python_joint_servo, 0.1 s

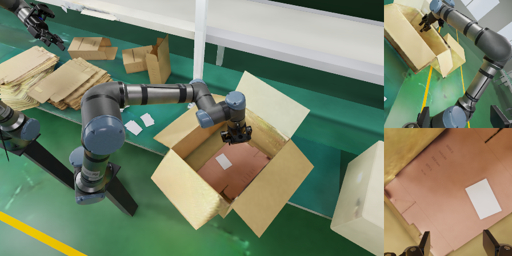R joints -138 -116 -82 -63 86 102, 354 -899 184, 6 -16 -99, -48 86 -16, 66. L joints -80 -85 -85 -157 35 100, 329 -19 497, -33 -89 -32, -67 -1 74, 75. Camera -237 -911 1115, 52 22 -83, 38 -92 0
right.servo_j([-2.412, -2.017, -1.439, -1.099, 1.508, 1.788])
right.gripper.move(0.066)
left.servo_j([-1.392, -1.476, -1.481, -2.740, 0.618, 1.742])
left.gripper.move(0.075)

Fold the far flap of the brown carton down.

right.servo_j([-2.417, -2.026, -1.332, -1.111, 1.619, 2.037])
